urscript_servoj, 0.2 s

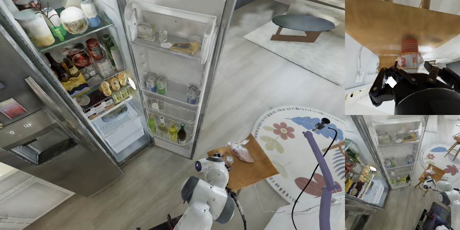R joints -56 64 1 -85 -122 145 144, 393 -655 672, 1 -82 -57, 100 3 -3, 88. Camera 119 -88 1926, 54 -22 -81, -38 -93 0
servoj([-0.9750, 1.1104, 0.0246, -1.4848, -2.1364, 2.5349, 2.5058])
rq_move(0)

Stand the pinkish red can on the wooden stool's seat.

servoj([-0.9272, 0.8917, 0.0308, -1.7633, -2.1413, 2.4732, 2.5842])
